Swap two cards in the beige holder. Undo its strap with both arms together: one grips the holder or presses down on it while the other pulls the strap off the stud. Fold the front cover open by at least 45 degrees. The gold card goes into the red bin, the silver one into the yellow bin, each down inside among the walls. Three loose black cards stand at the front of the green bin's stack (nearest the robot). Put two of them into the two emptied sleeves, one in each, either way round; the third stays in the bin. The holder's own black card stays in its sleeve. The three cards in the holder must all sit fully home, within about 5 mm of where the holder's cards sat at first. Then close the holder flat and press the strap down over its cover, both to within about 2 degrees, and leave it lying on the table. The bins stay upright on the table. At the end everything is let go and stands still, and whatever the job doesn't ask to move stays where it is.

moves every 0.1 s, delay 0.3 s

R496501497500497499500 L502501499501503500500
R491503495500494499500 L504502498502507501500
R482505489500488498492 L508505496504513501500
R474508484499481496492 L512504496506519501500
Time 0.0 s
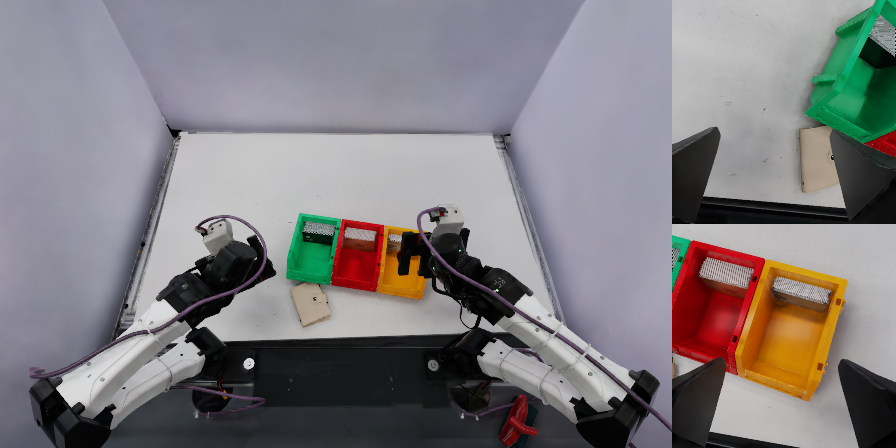C559 R548694348481556580598511515091 L450705342499569573590469530091

R467509480500476495489 L516502497508524501494
R464509479500474495494 L519501498510527501494
R462510478500473495490 L520501498510528502493
R460509479501472495494 L521501498511529502500
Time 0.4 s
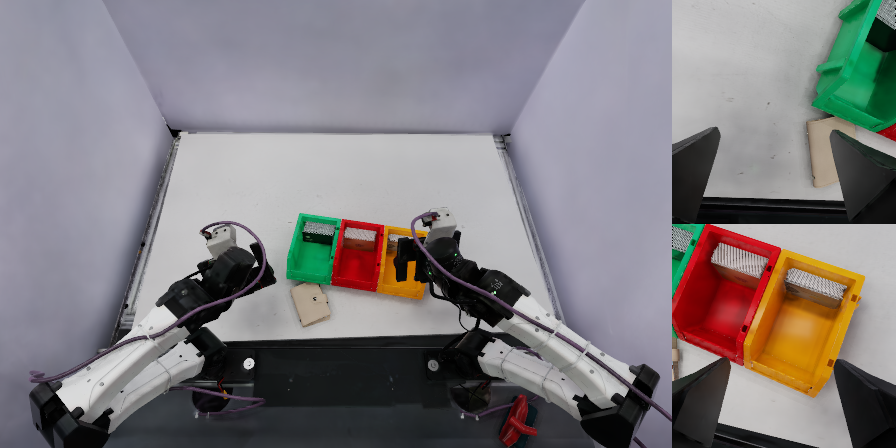C559 R543696344472558576596509528082 L451709339507568573594471518090

R459508479501472496490 L522500498511530501495
R459507479502471496494 L522499498511530501500
R459507480502471497490 L521499499512530501495
R459508481502471497494 L522498498512530501500
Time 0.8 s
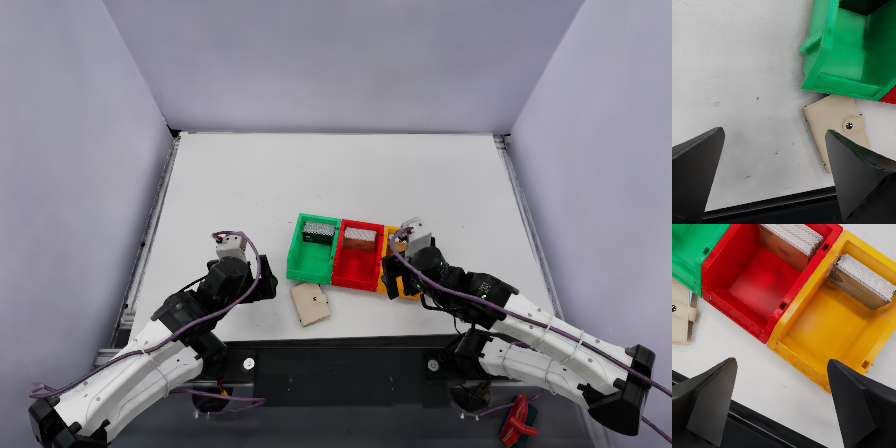C559 R533700337457562566585504552071 L456712336525564573596473491082

R457512482502471500491 L522498498513531500495
R455514483503471502495 L523497497513531500500
R454517485504472506491 L522496498513530499495
R452518487505472508494 L522496497513530499500
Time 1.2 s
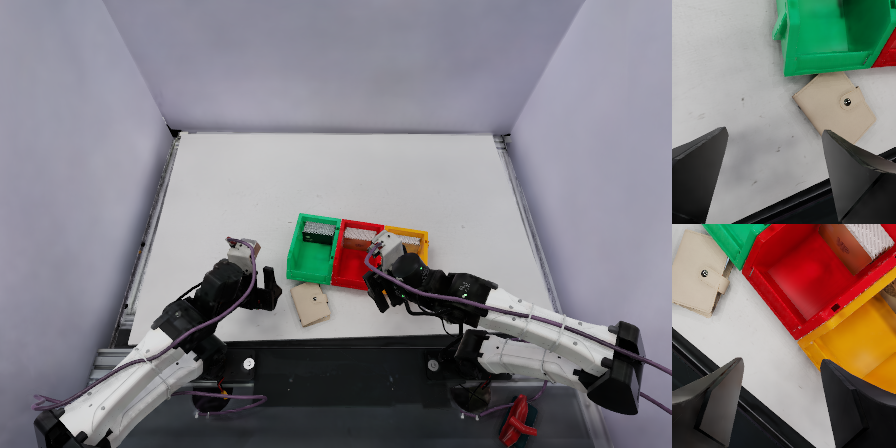C559 R524704331448567553572500570061 L459715334539561569592476469077

R459511490505477509500 L519493499512524498500
R458508492506477510500 L519494498512525498500
R458505493506478512500 L519494498512525498500
R463503493506481511500 L516495499510521499500
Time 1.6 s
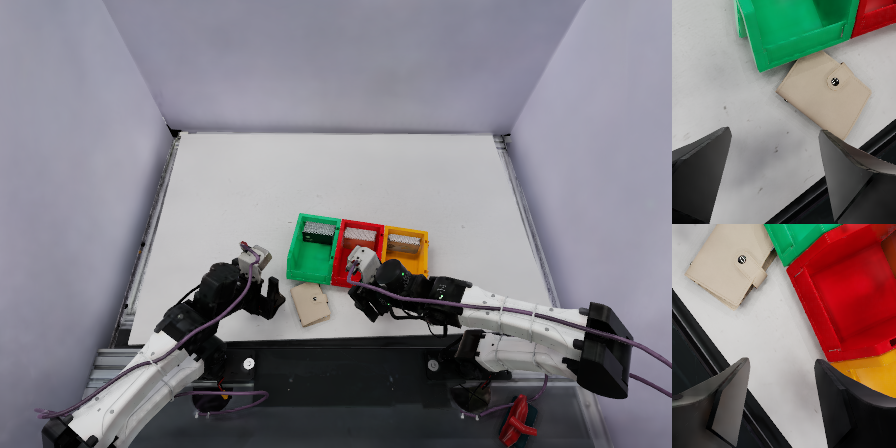C559 R514714327438568539554500584052 L463718332554559561582480446072

R468503493505482509494 L517496498511523499495
R470499493505484510494 L518496497512525499495
R474496495504487509500 L515495498510520498500
R482495495503491507500 L516496498511522498500
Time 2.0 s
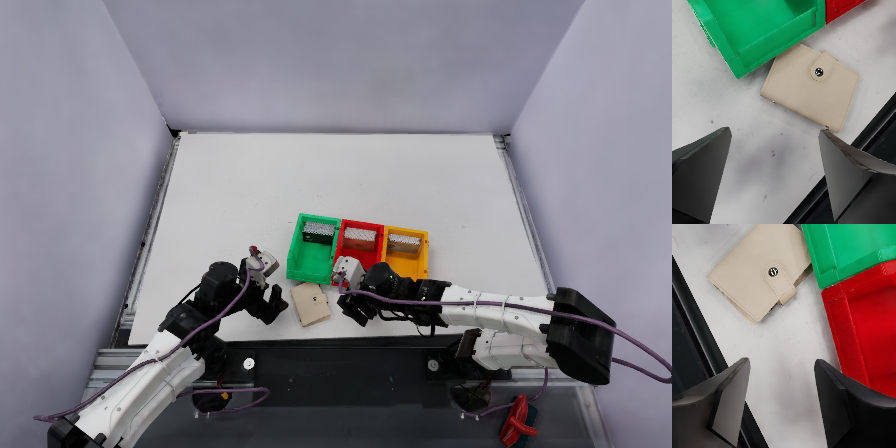C559 R507720326430565529539501592051 L466719330564556552570484431072

R487492496503493506500 L517496498511523498500
R490491496503495505500 L515496499510520497500
R491492496503495504500 L514496498510519497494
R492493496502496504500 L513494499511518497494
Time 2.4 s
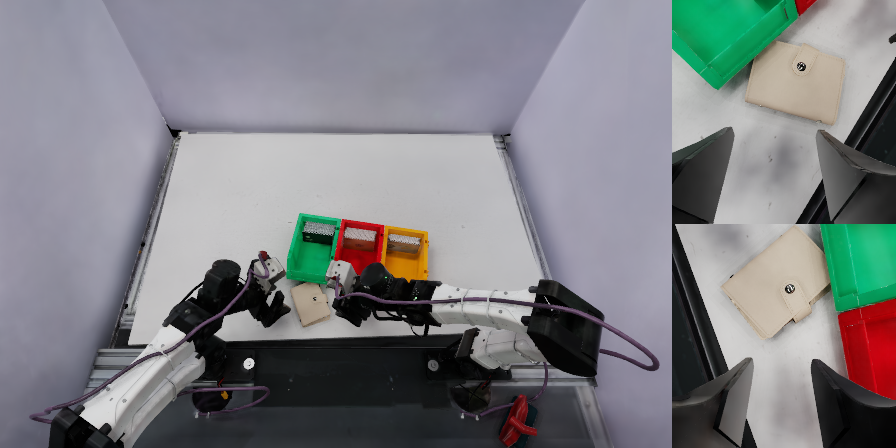C559 R502722325426562524531501595046 L469721328572555542557488419068

R494494497502497503500 L514494498511519497500
R496496498501498503500 L512495499509516497500
R498498499 L512495498509517497500
L512494498509517496500
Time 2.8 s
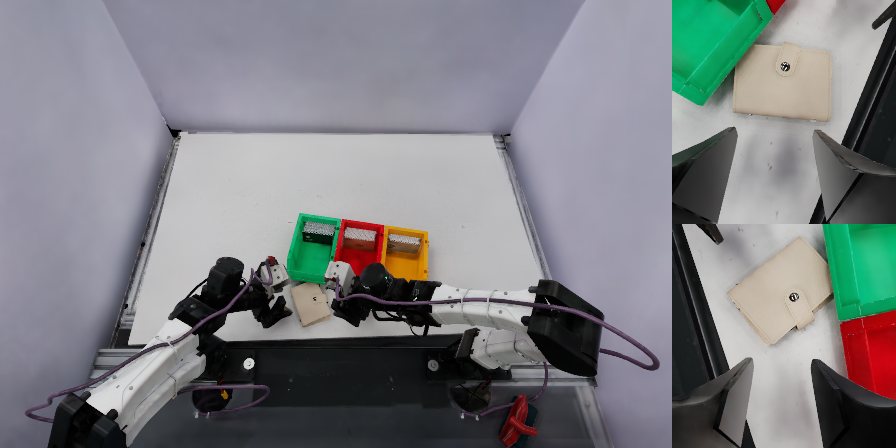C559 R500720325423560523528500596046 L472723327578555532542493409062

L511493499508515496500
L509492501507511496500
L508489503507507496500
L507488504507505495500
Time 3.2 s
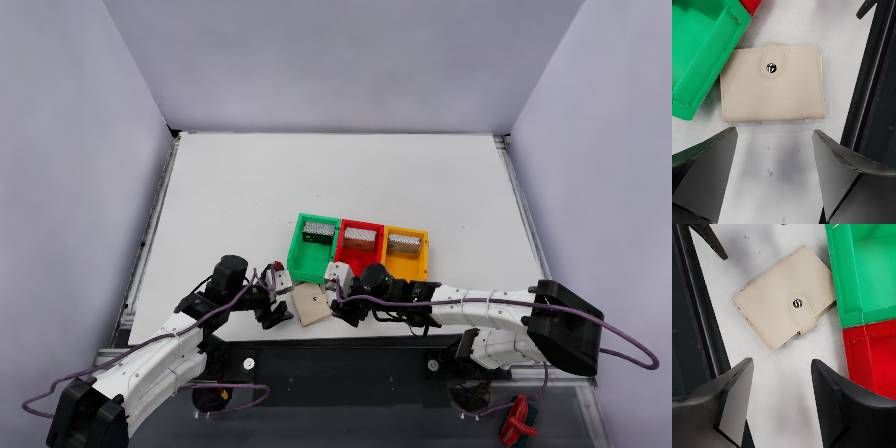C559 R499720324422558522527500596046 L473725325580555523530496405062

L506488504506504495500
L506488504505504495500
L505490503504503496500
L504492503503502497500
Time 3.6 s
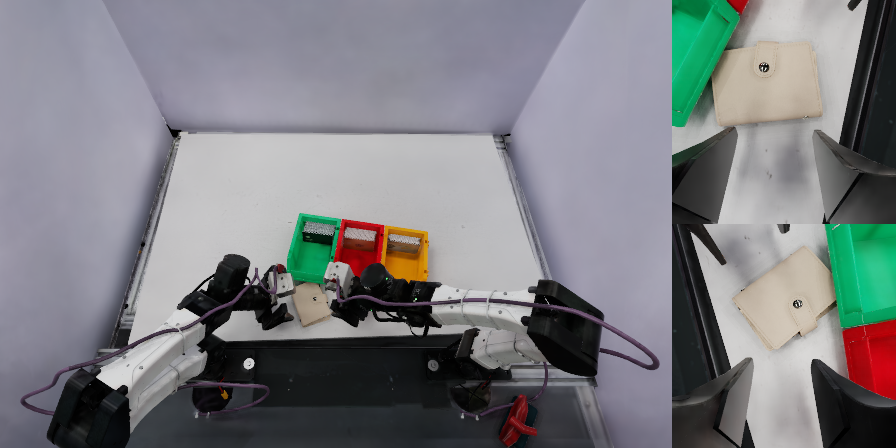C559 R499720324422558522527500596046 L474725325581555521527497404062

L502494502
L501496502
L500497502
L500498501
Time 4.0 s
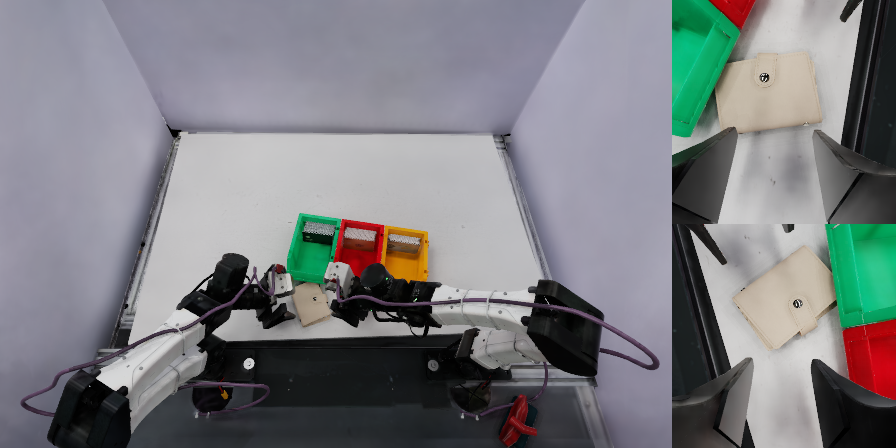C559 R499720324422558522527500596046 L475723325583551520524499403062

hold
hold
hold
hold
hold
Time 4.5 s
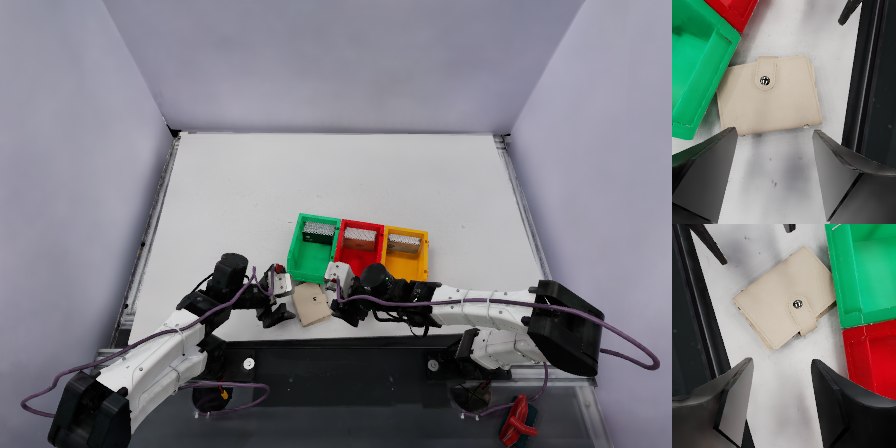C559 R499719324422558522527500596046 L475723325584550520523500403062

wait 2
L504505501
L508509503
L514515506
L516520508
L512519507
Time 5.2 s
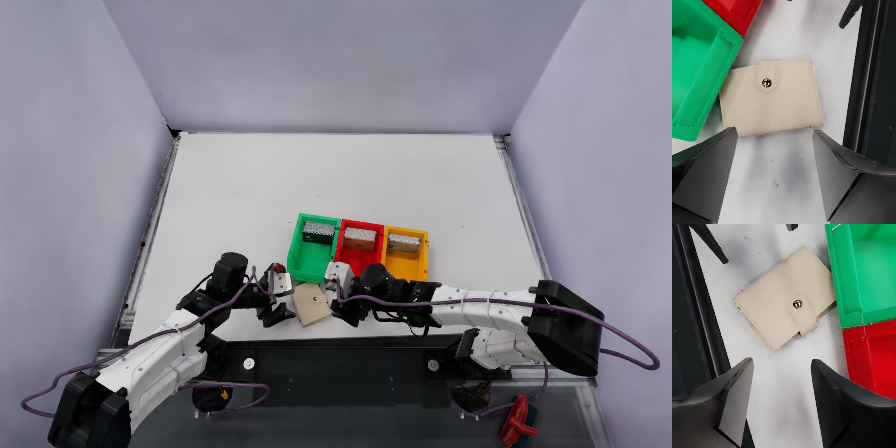C559 R499719324422558522527500596046 L476722326584549521523501403062

L509517507501497500500
L508513507502497500500
L506512505502497500500
L503515501
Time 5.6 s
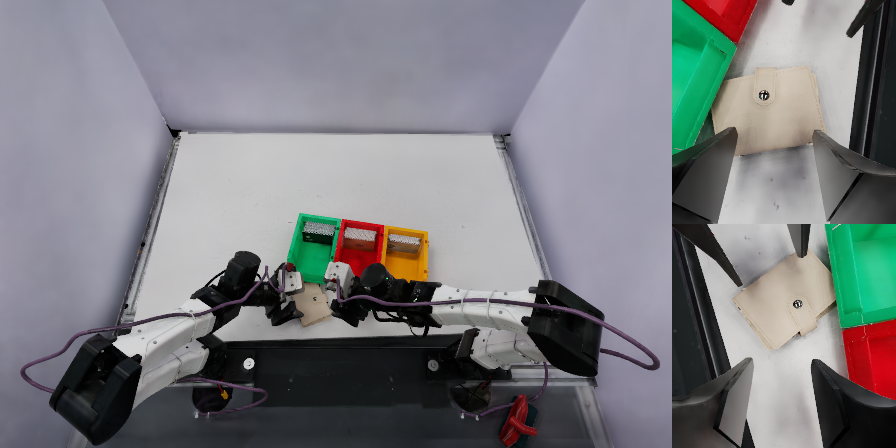C559 R499719324422558522527500596046 L480727328584551518522499402062

L500514500
L498517498
L497518497
L497515497
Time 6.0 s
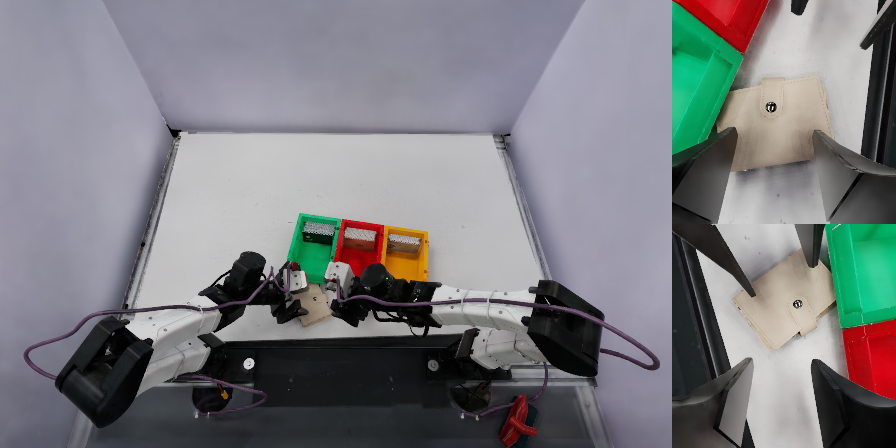C559 R499719324422558522527500596046 L483728330584550520522500403062

L497514497
L498515497
L497515495
L496513495
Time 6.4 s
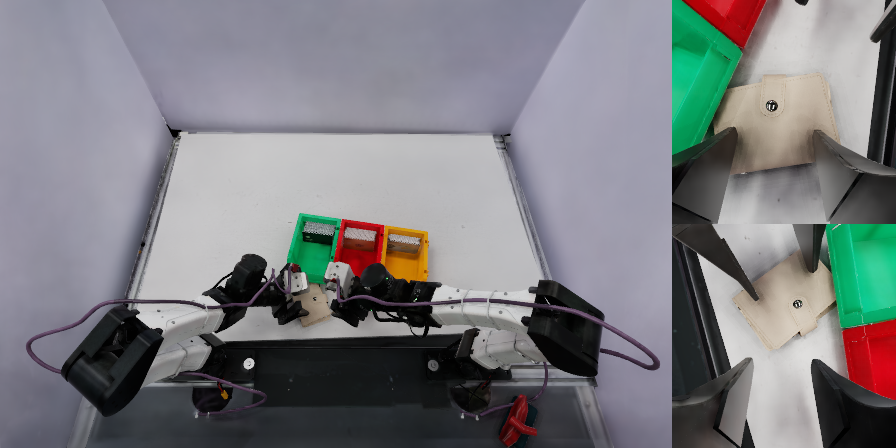C559 R499719324422558522527500596046 L483730330584550520523501403062

L497508495
L497508495
L496509495
L496509494
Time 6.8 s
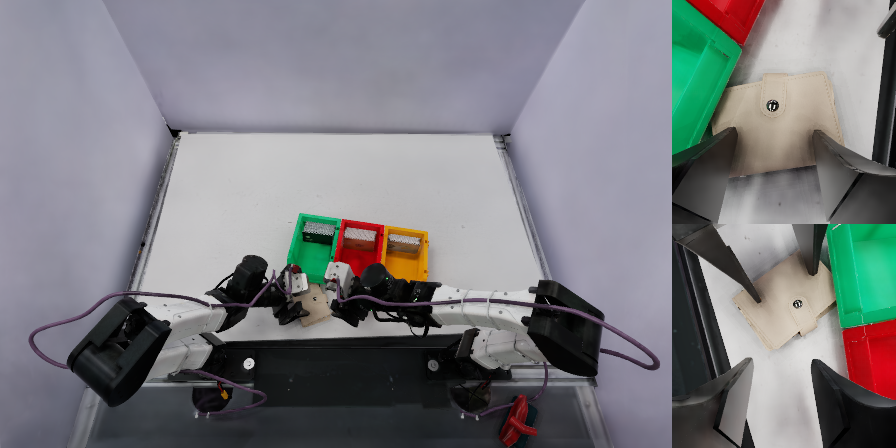C559 R499719324422558522527500596046 L483732330584550520523501403062

L496509495498499502500
L497507496
L496507496497499502500
L496507496497499502500
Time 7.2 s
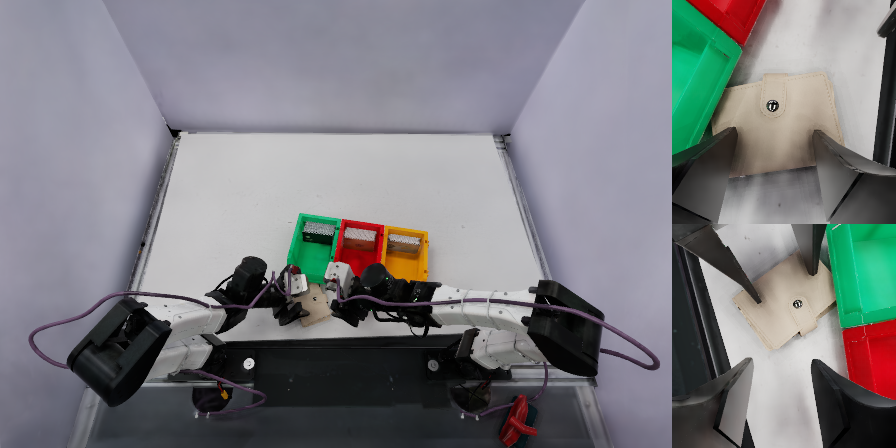C559 R499719324422558522527500596046 L483732330585549521524502403062

L496507496498500502500
L496507496498500502500
L496507496498500503500
L497508494497505503500
